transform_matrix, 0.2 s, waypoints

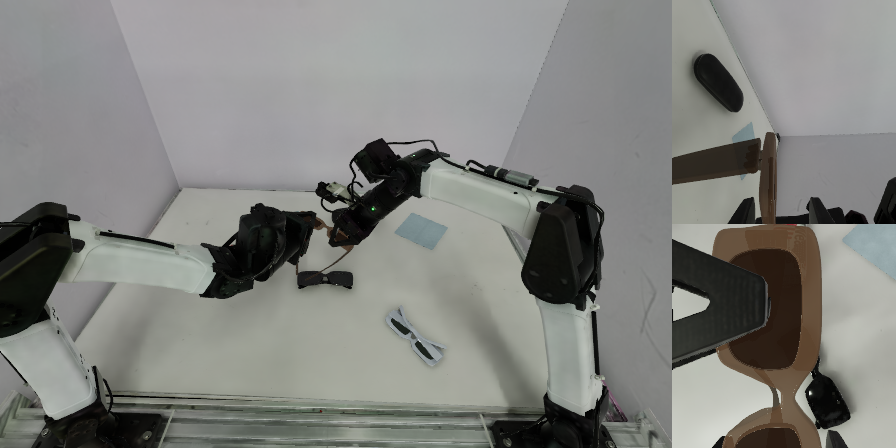R 341 -13 192, 8 61 -79, 89 -40 -22, 46. L 360 53 217, 89 -40 -21, 11 -27 96, 28. Camera -178 -8 679, 76 0 -66, 1 -100 1
right matrix: 0.450 0.890 0.077 0.341 0.686 -0.400 0.608 -0.013 0.572 -0.221 -0.790 0.192; gripper: 0.046
left matrix: 0.441 0.109 0.891 0.360 0.876 -0.271 -0.400 0.053 0.198 0.956 -0.215 0.217; gripper: 0.028

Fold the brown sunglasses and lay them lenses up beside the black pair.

right matrix: 0.448 0.890 0.080 0.340 0.684 -0.399 0.611 -0.014 0.576 -0.219 -0.788 0.195; gripper: 0.038
left matrix: 0.441 0.110 0.891 0.360 0.875 -0.272 -0.400 0.053 0.198 0.956 -0.216 0.216; gripper: 0.029
